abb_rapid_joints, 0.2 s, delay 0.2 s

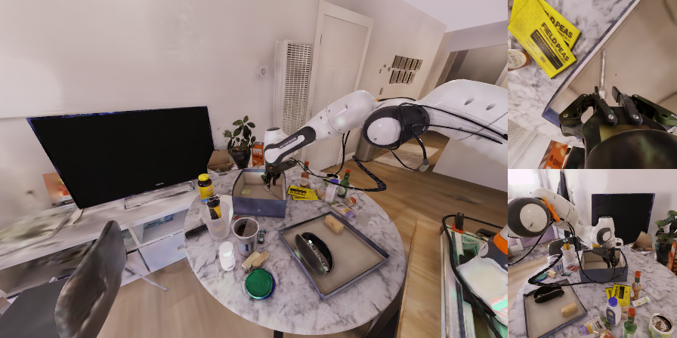R joints 4 63 -7 -63 3 131 8, 781 -24 67, 5 -7 -100, 18 98 -6, 38. Camera 260 602 582, 65 -61 -45, -69 -72 -2
MoveAbsJ [3.7,62.7,-7.0,-63.1,3.0,130.5,8.4], vmax, fine, tool0;
g_MoveTo 38.3;

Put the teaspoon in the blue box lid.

MoveAbsJ [2.0,68.9,-5.8,-55.9,3.9,129.5,7.9], vmax, fine, tool0;
